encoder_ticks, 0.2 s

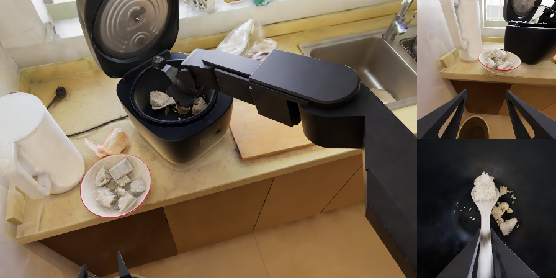R joints -82 1 109 -33 -96 9 52, 662 -5 145, 29 20 -94, 67 -74 5, 16. L joints -28 1 10 119 4 -5 -15, 307 253 89, 97 7 -24, 7 -100 0, 70. Camera 113 71 773, 54 -15 -83, -27 -96 0
1114,2061,3283,1670,957,2149,2640,16,1725,2055,2161,3401,2094,1991,1878,70

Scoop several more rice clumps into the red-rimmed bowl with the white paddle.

1112,2090,3284,1599,971,2115,2595,0,1725,2055,2161,3401,2094,1991,1878,70
